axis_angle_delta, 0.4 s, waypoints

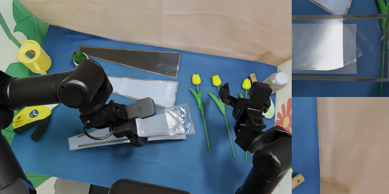R 496 -273 139, 77 -3 -64, -3 -100 0, 107. L 289 50 154, 13 -33 -94, -93 -36 0, 80. Camera 154 12 1011, 27 5 -96, 18 -98 0

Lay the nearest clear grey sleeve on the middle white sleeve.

right position: 3.7 -7.4 -0.8; rotation: -0.13 0.01 -0.99 25.6; gripper: 9.2
left position: 14.0 5.0 0.4; rotation: 0.00 -0.03 -1.00 15.8; gripper: 6.9
